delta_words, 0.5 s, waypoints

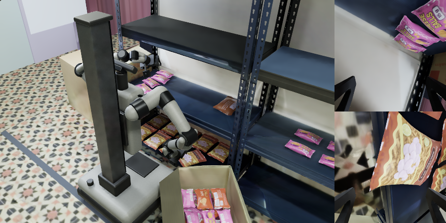R 95 1363 1433, 39 82 42, 57 -57 59, 88. L -85 837 1756, 49 64 59, -87 37 32, 89. Camera 1592, 0 56 83, 100 0 0

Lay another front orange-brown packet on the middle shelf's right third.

R right 28 down 45 away 14 tipaway 4 ccw 1 tipright 4 open 2
